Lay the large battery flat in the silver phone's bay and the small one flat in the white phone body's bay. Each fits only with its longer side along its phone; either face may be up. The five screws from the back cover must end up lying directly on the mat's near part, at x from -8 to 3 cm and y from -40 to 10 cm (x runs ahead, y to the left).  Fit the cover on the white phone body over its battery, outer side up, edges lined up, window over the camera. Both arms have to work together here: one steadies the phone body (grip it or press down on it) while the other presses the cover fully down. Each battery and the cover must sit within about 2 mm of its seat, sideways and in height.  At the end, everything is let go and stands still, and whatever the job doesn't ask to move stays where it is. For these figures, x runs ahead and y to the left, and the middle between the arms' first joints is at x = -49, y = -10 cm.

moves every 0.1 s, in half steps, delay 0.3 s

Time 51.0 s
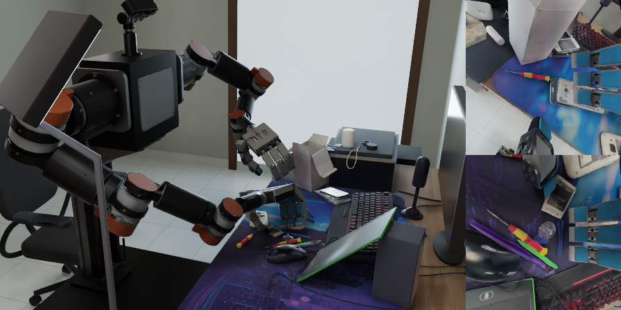C520 R533685580522595476409511459039e437628526 L531667654537590524576486436057e519615765

hold
hold
R498502501
R498504501
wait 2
R498502501
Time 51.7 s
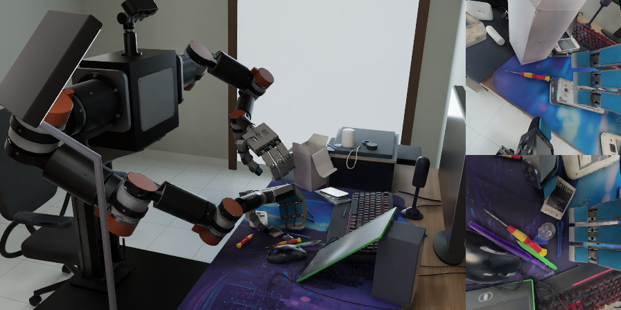C520 R533685580522595476409511459039e437628526 L531667654537590524576486436057e519615765

R498504501
hold
R500504500
hold
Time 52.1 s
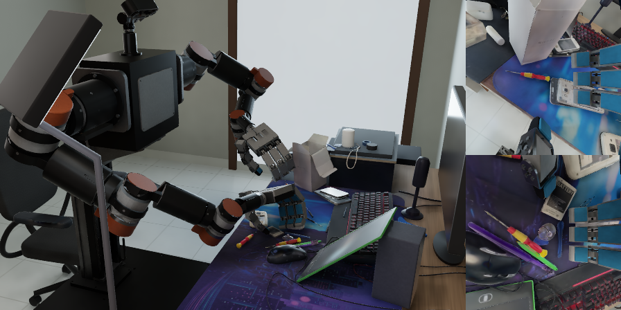C520 R533686580522595476409511459039e436628526 L531667654537590524576486436057e519615765

R499504503
hold
R500500500
hold
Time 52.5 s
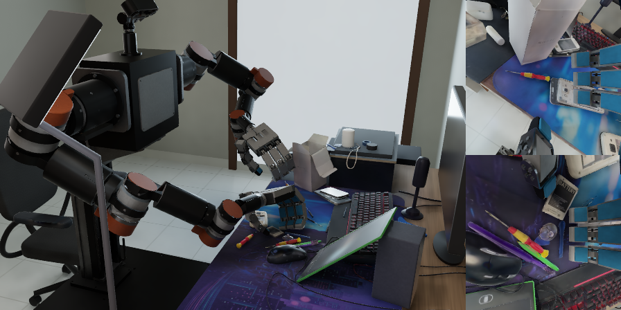C520 R533686581522595476409511459039e436628527 L531667654537590524576486436057e519615765

R500498500
hold
hold
hold
hold
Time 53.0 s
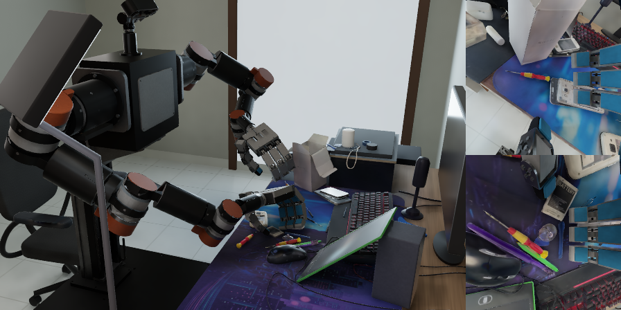C520 R533686581522595476409511459039e436628528 L531667654537590524576486436057e519615765

R500502500
R499502498502500499500
hold
hold
hold
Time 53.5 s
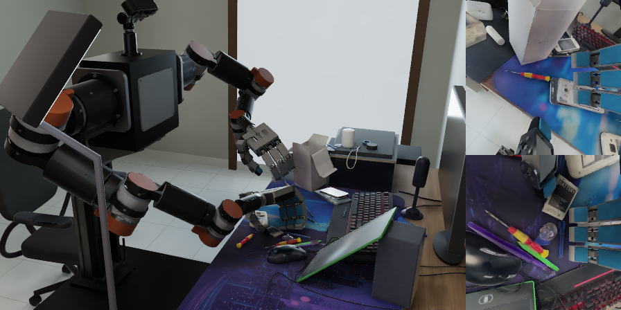C520 R533686580522595477409511459039e436628528 L531667654537590524576486436057e519615765

hold
R498502501
hold
hold
hold
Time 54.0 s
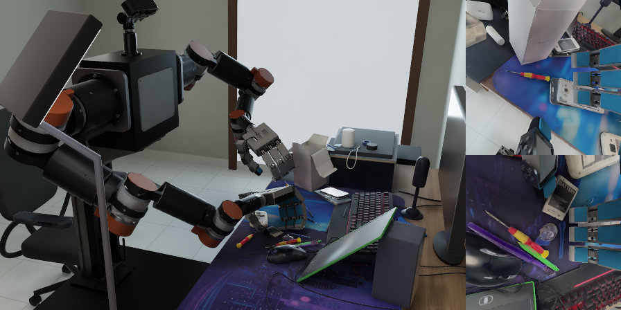C520 R533686580522595477409512459039e436629528 L531667654537590524576486436057e519615765

hold
hold
R500500500500500500489
R500500500500500500489
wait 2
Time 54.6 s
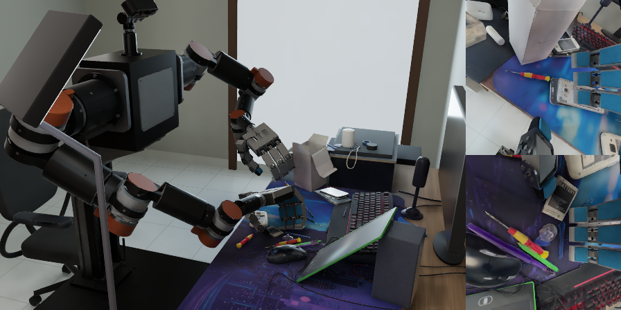C520 R533686581522595477409511459032e436629528 L531667654537590524576486436057e519615765

hold
hold
hold
hold
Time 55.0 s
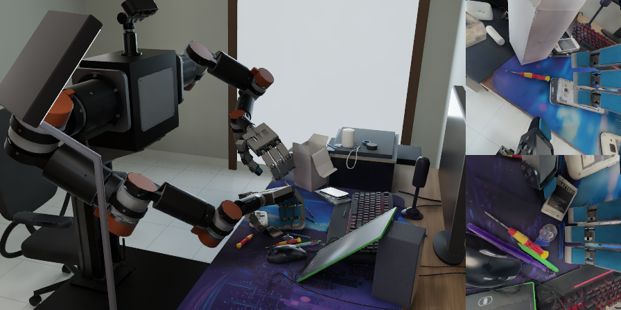C520 R533686581522595477409511459030e436628528 L531667654537590524576486436057e519615765

R502502499499500503500
R502504499498500505500
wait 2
R500500500
hold
R500490500
